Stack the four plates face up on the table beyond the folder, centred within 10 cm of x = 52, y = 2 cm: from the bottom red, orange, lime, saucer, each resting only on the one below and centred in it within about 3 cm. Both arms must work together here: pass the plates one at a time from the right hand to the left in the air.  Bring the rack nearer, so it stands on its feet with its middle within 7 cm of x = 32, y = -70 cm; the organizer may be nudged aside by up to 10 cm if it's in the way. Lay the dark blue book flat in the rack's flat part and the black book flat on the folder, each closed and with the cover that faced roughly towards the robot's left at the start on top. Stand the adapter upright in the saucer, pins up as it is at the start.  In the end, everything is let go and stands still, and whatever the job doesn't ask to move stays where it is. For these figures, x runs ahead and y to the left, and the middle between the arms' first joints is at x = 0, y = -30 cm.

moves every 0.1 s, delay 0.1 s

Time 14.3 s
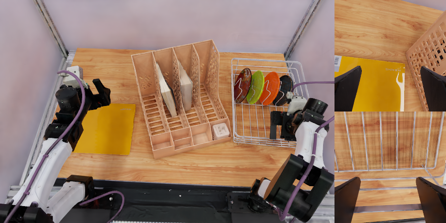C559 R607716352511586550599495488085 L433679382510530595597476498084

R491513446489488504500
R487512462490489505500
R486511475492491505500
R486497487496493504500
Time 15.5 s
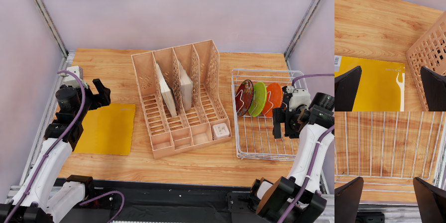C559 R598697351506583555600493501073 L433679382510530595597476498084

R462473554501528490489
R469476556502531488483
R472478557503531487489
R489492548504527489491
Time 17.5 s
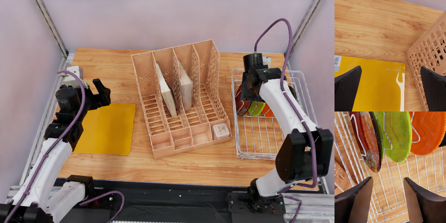C559 R580695383536580548592477470048 L433679382510530595597476498084

hold
R500509508500503501500
R500519515500506502500
R502527521500507502500
R505530523500507502500
R507523519502504501500
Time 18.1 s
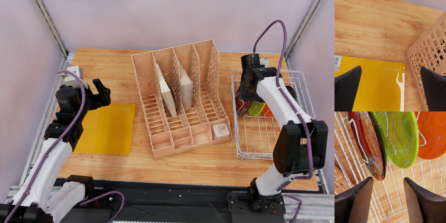C559 R580702386537582544591477466048 L433679382510530595597476498084

R507517516503503501500
R504508511503501500460 L503494496495502494500
R501502508502500500460 L506488492491503489500
R499500505502499500467 L515476485483506479500
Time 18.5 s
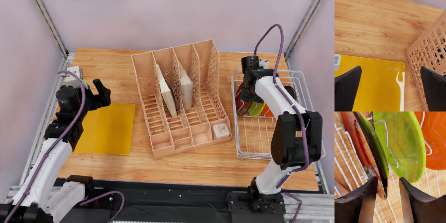C559 R583708390538582543590478463021 L434680381510533594597475498084

R500499503501499500493 L524461480479508471500
R500499503501499500493 L541459470474510465490
R500499503501499500493 L556467460469511461490
R499499503 L570477450466512460483
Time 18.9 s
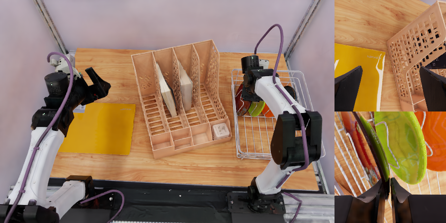C559 R583708390538582544590478462008 L439669378524544587588453499078

R500499503 L578478446465512460489
R501488502 L579477446466511462482
R503477501 L576473449467508464489
R506460500503500500493 L565473457471505468486
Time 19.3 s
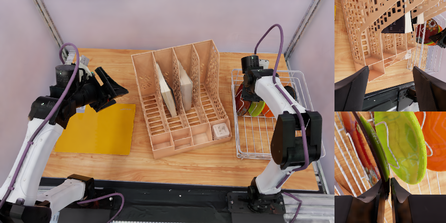C559 R583708391538582544590478462008 L461663364552555565568427508058

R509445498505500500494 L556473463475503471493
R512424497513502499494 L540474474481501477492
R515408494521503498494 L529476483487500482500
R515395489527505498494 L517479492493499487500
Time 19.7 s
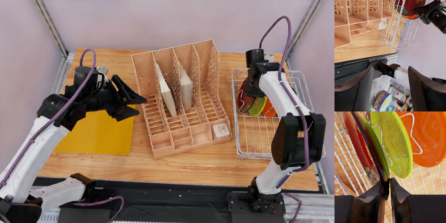C559 R584698390538581545590480460006 L478660353568556548551417524046

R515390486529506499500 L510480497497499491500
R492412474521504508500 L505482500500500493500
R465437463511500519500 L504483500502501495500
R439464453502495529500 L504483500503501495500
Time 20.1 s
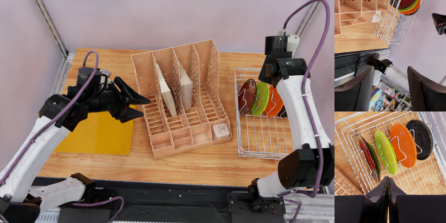C559 R588668387541566563587494451000 L480659351570555546546417531045

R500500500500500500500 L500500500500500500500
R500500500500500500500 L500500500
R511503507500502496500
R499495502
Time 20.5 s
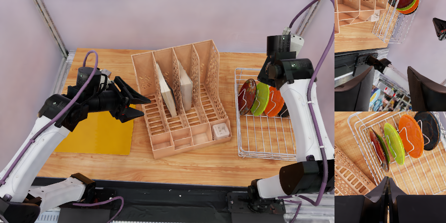C559 R583665383536568564587502450000 L480658351570555546545416531045

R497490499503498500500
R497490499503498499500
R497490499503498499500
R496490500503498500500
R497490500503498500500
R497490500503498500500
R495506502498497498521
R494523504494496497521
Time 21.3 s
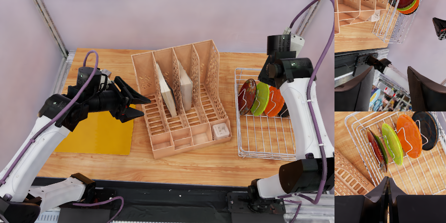C559 R584665383536568563586501450001 L480658351570555545545416531045

R494549508487495495539
R495572511481495493522
R495580512478495492515
R495577512479496492500
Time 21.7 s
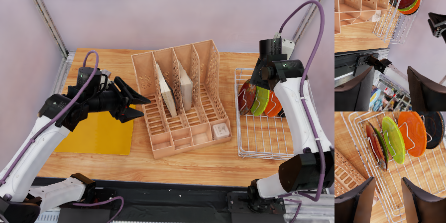C559 R581675385536573559589494454041 L480659351570555546545417532045

R497558509484497493500
R500543506489498494500
R502528503493499496500
R503520500494499497500
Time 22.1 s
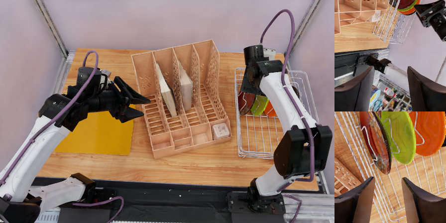C559 R579690388537579549590483459042 L480658351570555546545417532045

R503516498495500498500
R503516497495500498500
R503516497495500498500
R503516497494500498500
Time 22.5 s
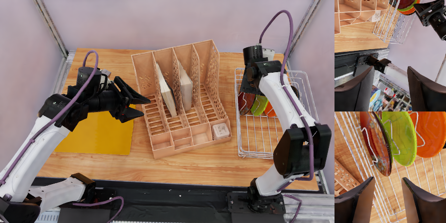C559 R580691389538578550590483460042 L480658351570555546545417532045

R502515496494500498500
R502511497496500499500
R502505496
R501500498
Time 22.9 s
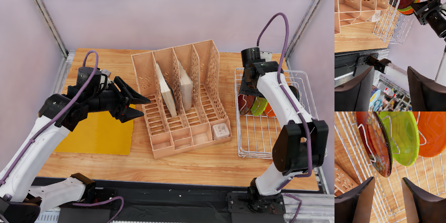C559 R580695388539580546590479461042 L480658351570555546545417532045

R501498499
R501498500
R501498500
R501498500
R500498500
R500498500
R500498500
R500498500
R500498500
R500498500
R500498500
R500498500
R499498500
R500498500
R500498500
R505507502500501500500
R509517504499501501500
R512526509
R515534512
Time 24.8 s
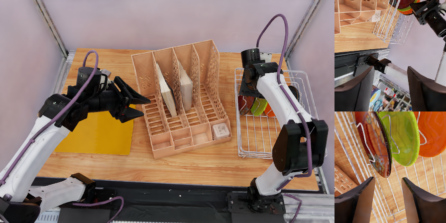C559 R581697388539580546589479461042 L480658351570555546545417532045

R511533515
R507532516
R502524513498498502460
R499517509499498502460
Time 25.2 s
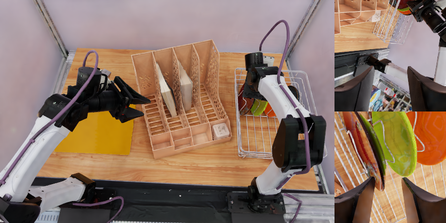C559 R585703390541580545588478459035 L480658351570555546545417532045

R498513506498499503473
R499512504
R499512504
R499512504
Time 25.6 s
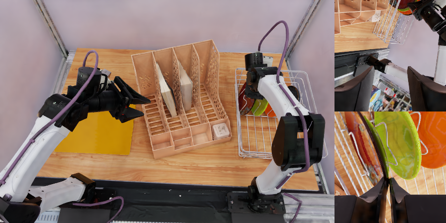C559 R585704391540580545589477461006 L480658351570555546545417532045

R499512504
R499512504
R499511504
R499511504
R499511504
R499511504
R499511504
R499511504
R499511504
R499511504
R499511504
R499511504
R500511504499500502520
R501510504499501502520
R501510504499501502517
R500504501
R498498500
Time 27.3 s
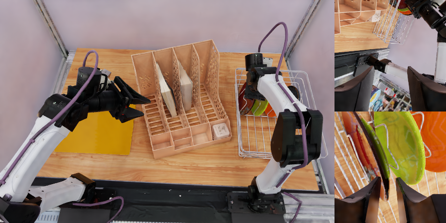C559 R586707392540581543589477461024 L480658351570555546545417532045

R498497499
R499497499
R499497499
R499497499
R499497499
R499497499
R499498499
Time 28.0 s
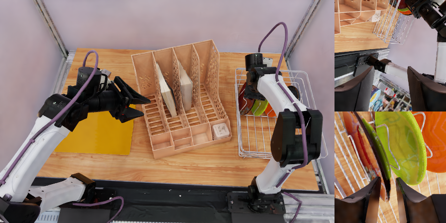C559 R586707392539581543589478460024 L480658351570555546545417532045

R499498499
R499498499
R499497499
R500498499
R500498499
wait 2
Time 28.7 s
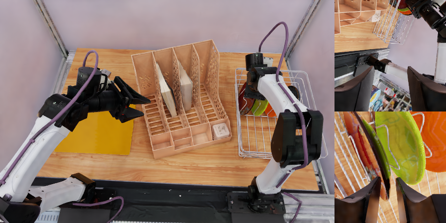C559 R586706392539581544589479460024 L480658351570555546545417532045

hold
hold
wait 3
R500500500500499500476
R500500500500499500476
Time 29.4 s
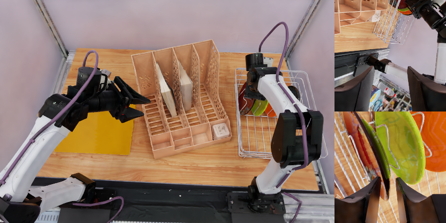C559 R586706392539581544589479460019 L480658351570555546545417532045

R500500500500499500487
R499500500500500501495
R499500500500500501494
R499500500500500501494
L502492500502501497500
L504484501503501495500
L504484500503501495500
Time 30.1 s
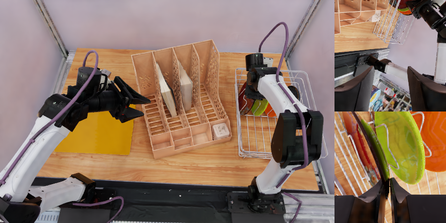C559 R586707392539581544589478460007 L480658351570555546545417531045

L504486500503501496500
R502489500 L503491500501501497500
R504477500 L502494500
R508459498503500499494 L502494500
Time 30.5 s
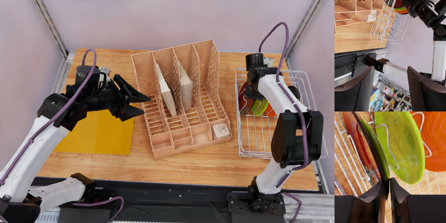C559 R586706392539581544589479460007 L481656352571553546544415529045

R510442498507501499494 L502496500
R513421498516503498494 L501497500
R516406498524505497494 L501498500
R513398495528506499494
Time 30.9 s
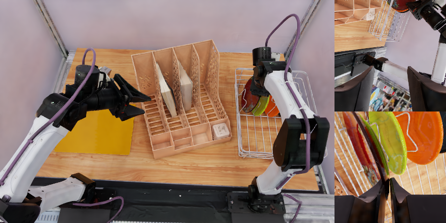C559 R588695389539580545589480459007 L481655351572552546543414528045

R509397493529507501494
R482418483522505511494
R459441472513502521494
R436466462504497529494
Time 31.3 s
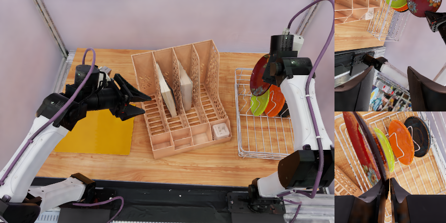C559 R589667385538569562588495452007 L481655351573551546543414529045

R421479457499494535494
R414485458497492539494
R413486460496493542494
R410486466496493545494
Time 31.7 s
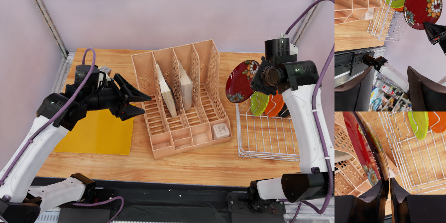C559 R566663372510578561589521459007 L481655351573551546543414529045

R406488471496492547494
R405495477494491549494
R403497485494491551494
R411492495497492549494
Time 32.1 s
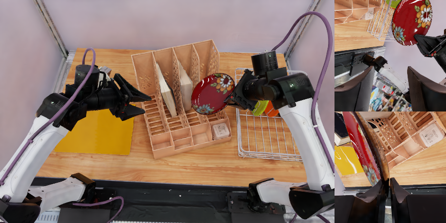C559 R541664359472580553577552462007 L481654351573551546543414529045

R417485500500493546494
R434476506504495538494
R447470508506496532494
R465468511508498523494
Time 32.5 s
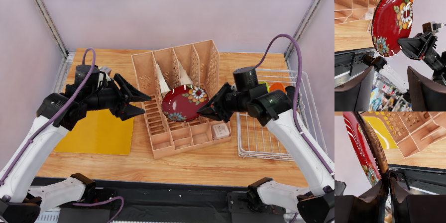C559 R521669355444570544557572459007 L481654351573551546543414529045

R477470511508498516494
R484474509508498511494
R487477507507498508494
R489480506507498507494
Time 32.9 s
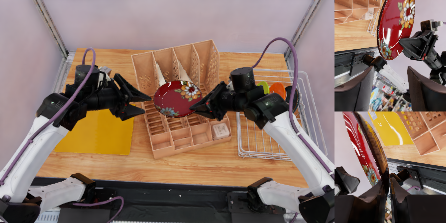C559 R517666356437562545548578460007 L481654351573551546543414529045

R489481506507498506494
R490482506506498506494
R493485505505499505494
R495489504504499503494
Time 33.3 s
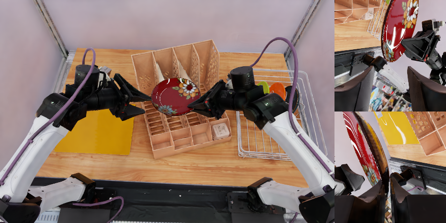C559 R515664357434559546546581463007 L481654351573551546543414529045

R497492504503500502494
R499495502
R500497502
R500498501
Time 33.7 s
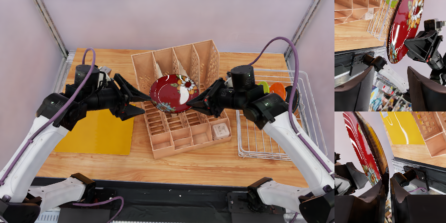C559 R514662357432556548544583465007 L481654351573551546543414529045

hold
hold
hold
R501502500
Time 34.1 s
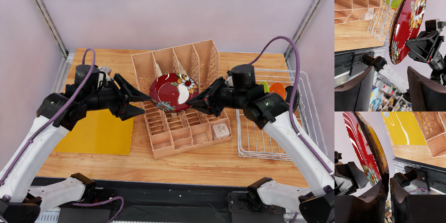C559 R514661358432555548543583466007 L481654351573551546543414529045

R501502500
R501502500
R501502500
R501502500
R501502500
R501502500
R501502500
R501502500
R501502500 L507505505
R501502500 L514511509
L522517514
L526523516
L524525515498499501500
L519524513
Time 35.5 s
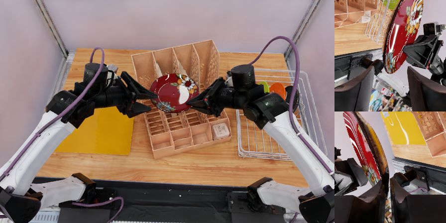C559 R514661357432555548544583466007 L487657355573551546542414528045

L512517508498499500491
L506513504499499500491
L503511501499500501493
L503512498
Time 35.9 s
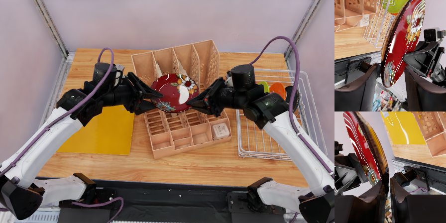C559 R514661357432556548544583466007 L490659358573550547541413528037

L502513498
L502513498498500502500
L501512498498500502491
L501509498498500501491
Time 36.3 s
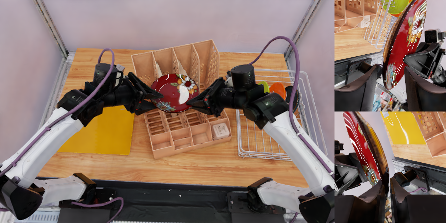C559 R514661357432556548544583466007 L490660358572551547542414529035

L501504499499500500493
hold
hold
hold
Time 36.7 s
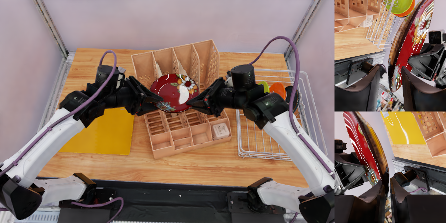C559 R514661357432556548544583466007 L491662358572552546542414530027

L500500500500500500473
L500500500500500500473
L500500500500500500484
L499500499500501500493
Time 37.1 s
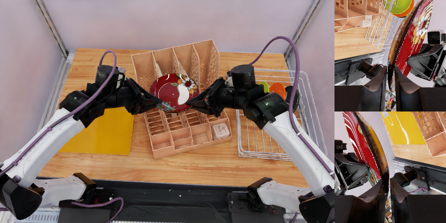C559 R514661358432556548543583465007 L491662358572551546542414530007

L499500499500501500493
L500501499500501501493
R500501500500500499536 L500501498
R500500500500500499536
R500500500500500499531
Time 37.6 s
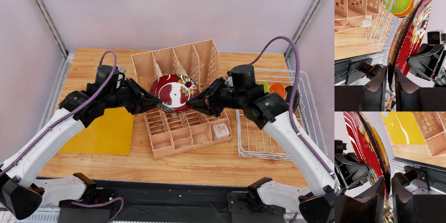C559 R514661358432555548543583465026 L491662358572552546542415531007

L501496500
R501503499 L501491501503500498494
R501503499 L502491501503500498494
R501503499 L501491502503500498494
R511495492 L501491502503500498494
R522488485 L501491502503500498494
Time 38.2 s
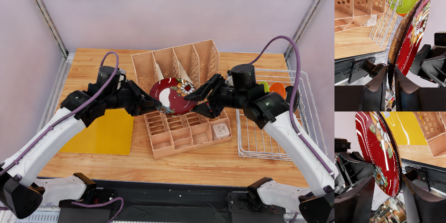C559 R514660358432555548543584466042 L490664357571554545544416532007

R544487485499500494500 L487494500503495498494
R562489485499500489500 L473496500503491498494
R575506496498499479500 L447501497502483498494
R578525502495496471500 L427508497501476499494
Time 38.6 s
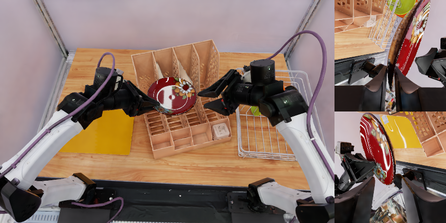C559 R527654358438557554546582466042 L487663357570552548542415531007

R578541508492494466500 L416515495499472500494
R580547510490493464500 L415522491497472501494
R581547510491493463500 L417526490495473501494
R584540510494494462500 L419529488493475500494
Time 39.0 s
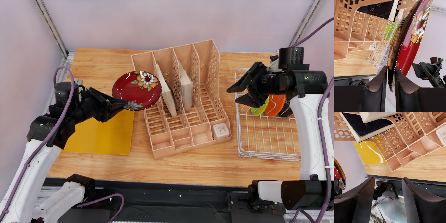C559 R552661365459575552567563462042 L460663358551547572529412537007

R586536512495495462500 L423531490492478499494
R588535515495497461500 L428533492492480498494
R589536518495498461500 L442539507493484496494
R590536520495498461500 L453544523493486495494
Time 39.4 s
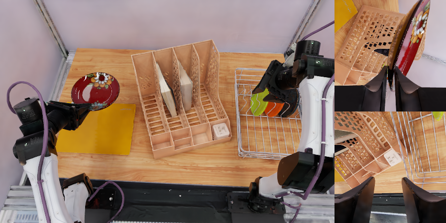C559 R577671371486586548586535462042 L429668358519548585515413546007

R585541526497499461500 L474548546494490495494
R581549530498500461500 L482544564496489497494
R562557527498500466500 L490540576498488499494
R548560525498501471500 L491535582499485500494
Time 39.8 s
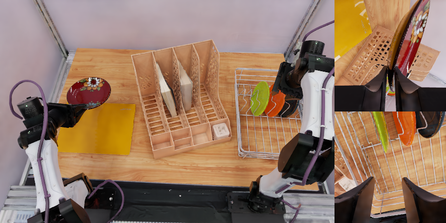C559 R599684379515588546593503464042 L423684370515557581509418556007

R535546521500502478500 L489533584500483500494
R526533518501502483500 L489530583502482501494
R516517513502501488500 L489528578504484501494
R509510506501501492500 L489523576506486502494
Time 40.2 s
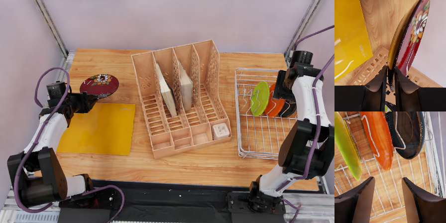C559 R609697384532584545592485463042 L424702392509565575504424565007

R505509500499501496500 L489522566508488502494
R503510496498502497500 L491526557509490501494
R502511494497502498500 L491530544508492500494
R501512493496502499500 L493532536508494500494
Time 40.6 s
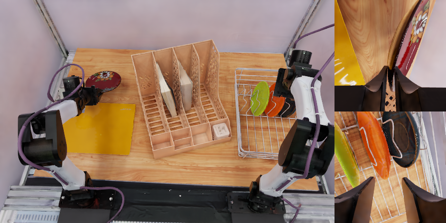C559 R611697387536581547591482463042 L424717408502566575501425566007

R501510493497501499500 L494522529508495500494
R500506496 L495513524508496500494
R500504497 L496500518507497500494
L496494513506497500494
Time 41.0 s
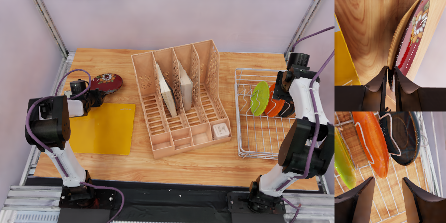C559 R611700385537582544590480462042 L423728414500565576500424565007

L496492510504497500494
L496494508503497499494
L497495507502497499494
L497495507502497499494
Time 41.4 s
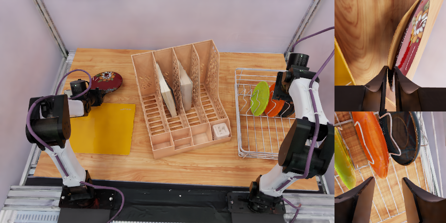C559 R611700385537582544590479462042 L423727415500563578500422563007

L497496506502497499494
L498497505
L499499503
hold
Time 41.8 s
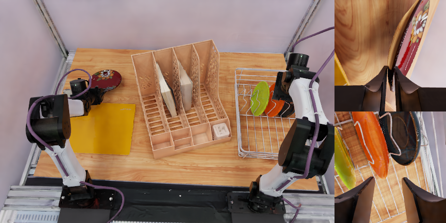C559 R611700385537582544590479462042 L422726417498561579498421561007

hold
hold
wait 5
R503507504 L500505500501498501494
R505515508 L499510500502496502494
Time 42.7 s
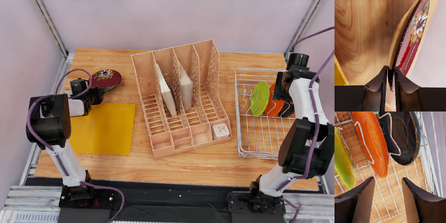C559 R611700385537581545590479462042 L422726417498561579497421561007

R508524511 L500515499502495503494
R511531515 L499520496501493503494
R511532515 L497522493501493502494
R510530514 L496524491500492502494
